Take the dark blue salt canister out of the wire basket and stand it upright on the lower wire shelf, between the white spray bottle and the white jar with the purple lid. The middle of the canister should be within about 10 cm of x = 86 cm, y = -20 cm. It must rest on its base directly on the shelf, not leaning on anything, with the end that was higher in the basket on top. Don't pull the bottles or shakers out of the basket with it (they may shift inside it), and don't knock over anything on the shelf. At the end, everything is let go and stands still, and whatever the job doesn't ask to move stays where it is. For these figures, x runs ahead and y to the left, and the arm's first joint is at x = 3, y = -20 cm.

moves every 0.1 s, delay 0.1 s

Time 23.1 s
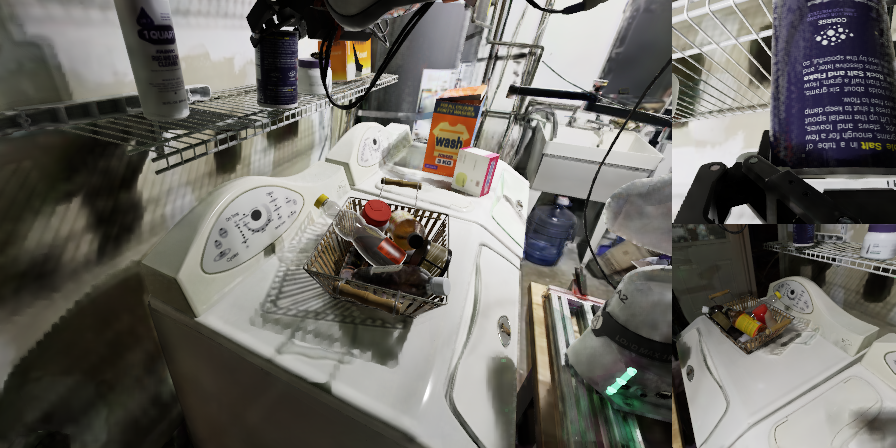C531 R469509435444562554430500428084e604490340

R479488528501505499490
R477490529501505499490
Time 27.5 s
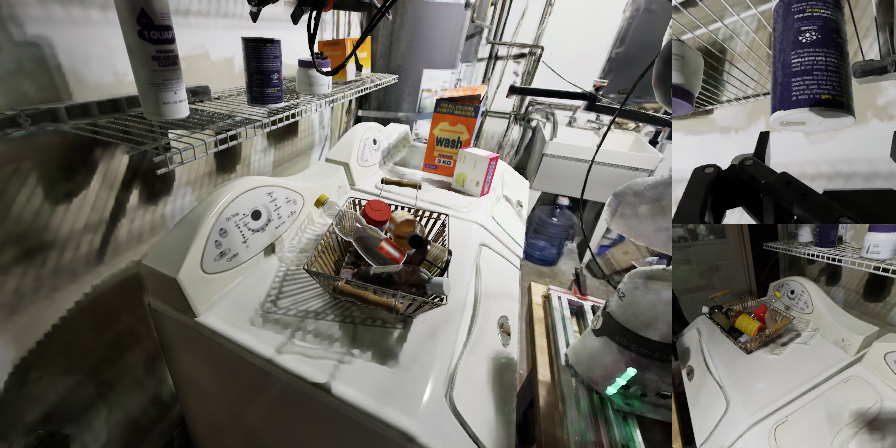C531 R470499439450563559424501435088e600492341

hold
R498499500
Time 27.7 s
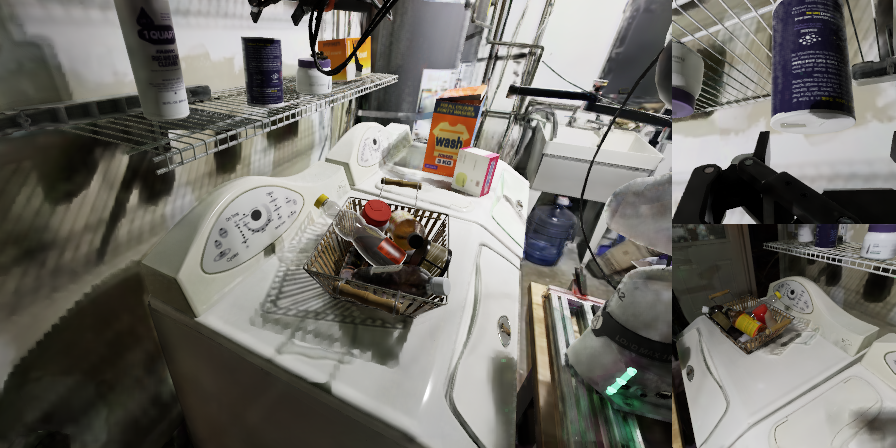C531 R470500439450564559424501435088e600492341

R498499501
R498499501
R498499501
R498499501
R498499501
R498499501
R498499501
R498498501
R499498502
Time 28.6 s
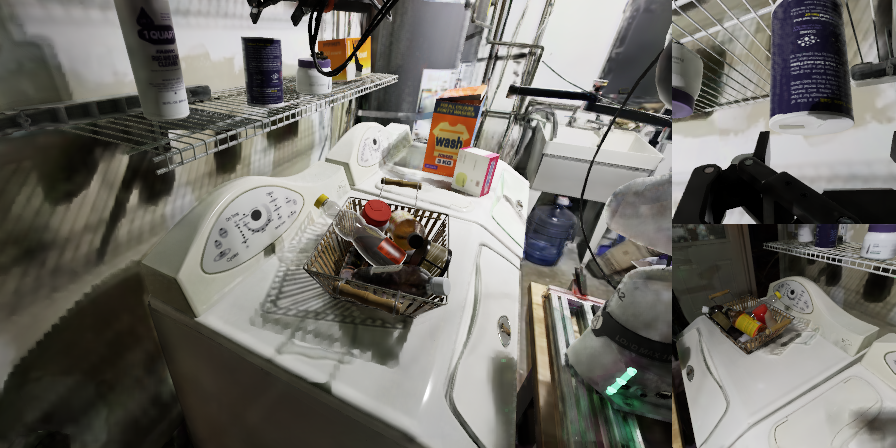C531 R470500438450564559424501435088e600492341

R499498502
R500498503
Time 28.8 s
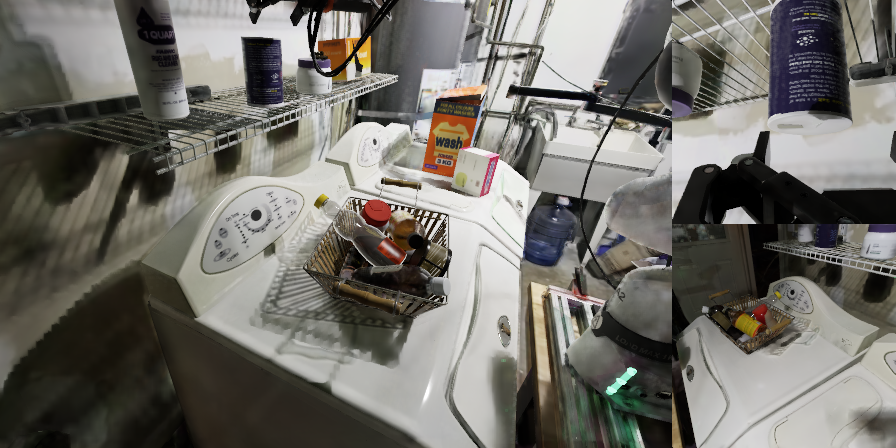C531 R470500438450563559424501435088e600492341

R500499503
hold
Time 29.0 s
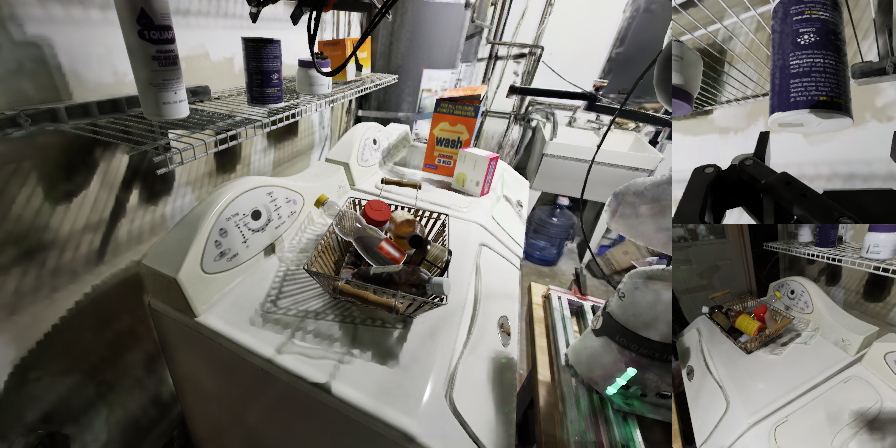C531 R470500439450563559424501435088e600492341

hold
hold
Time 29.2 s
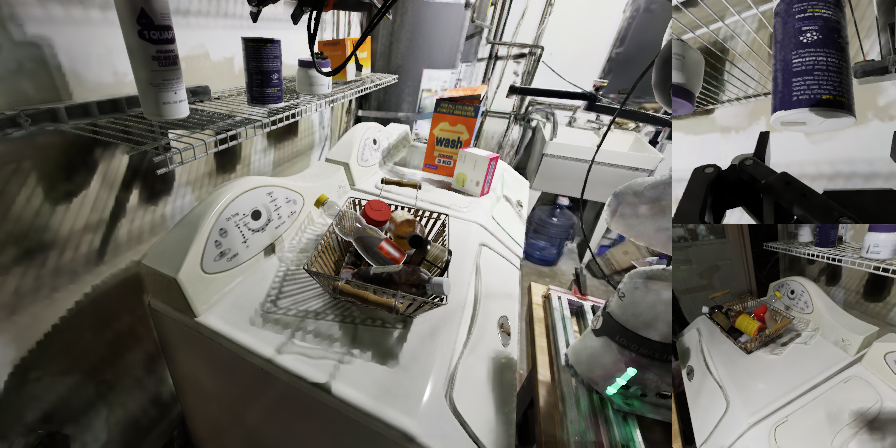C531 R470499439450563560424501435088e600492341

hold
hold
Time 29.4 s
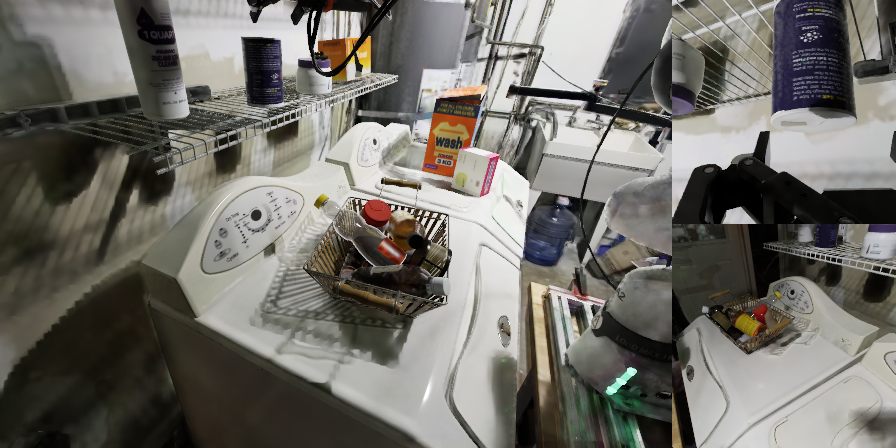C531 R470499439450563560424501435088e600493341

hold
hold
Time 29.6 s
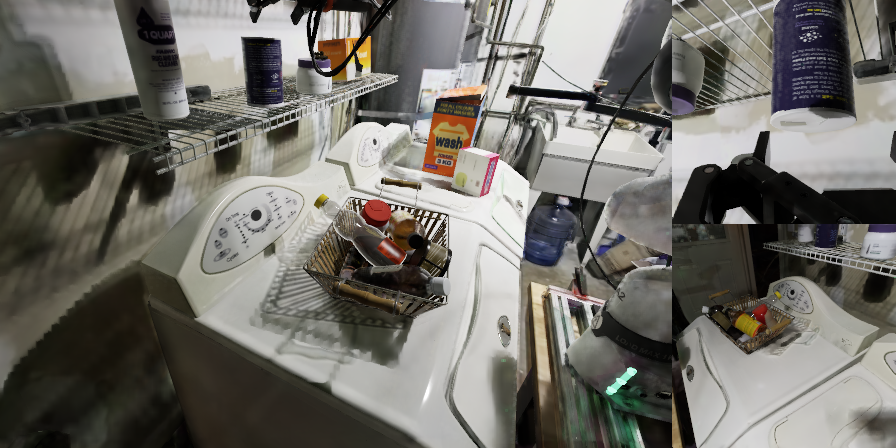C531 R470499439450563560424501435088e599493341

hold
hold
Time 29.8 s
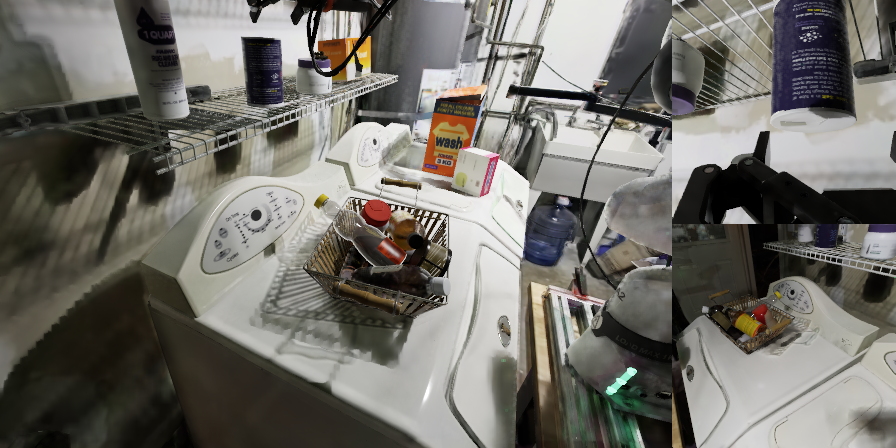C531 R470499439450563560424501435088e599493341

hold
hold
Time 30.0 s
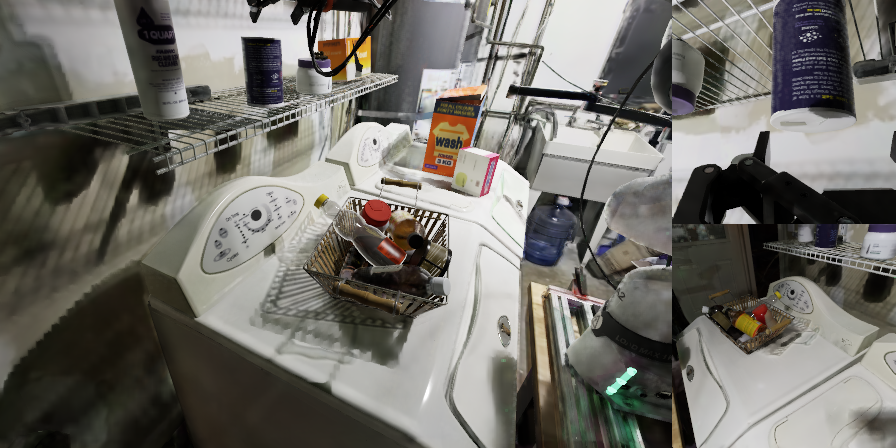C531 R470499439450563560424501435088e599493341

hold
hold
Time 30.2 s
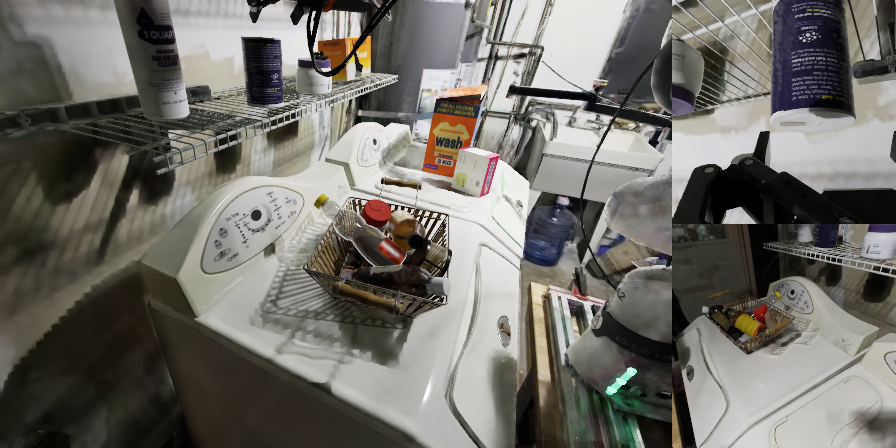C531 R470499439450563560424501435088e599493341

hold
hold
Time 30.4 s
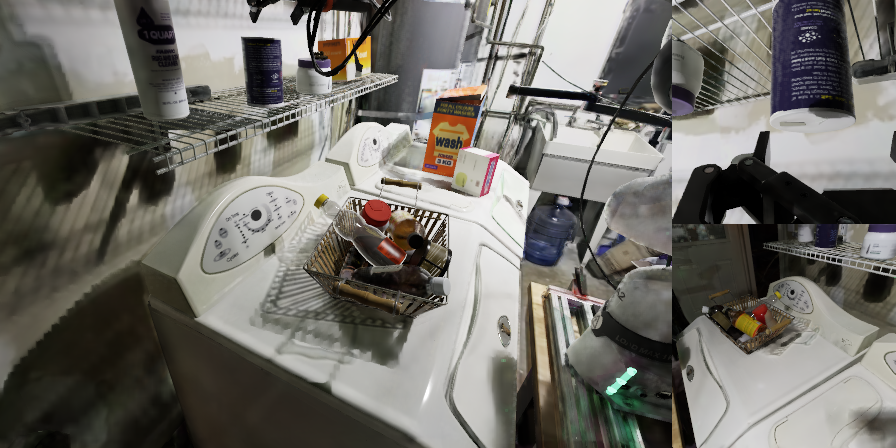C531 R470499439450563560424501435088e599493341

done
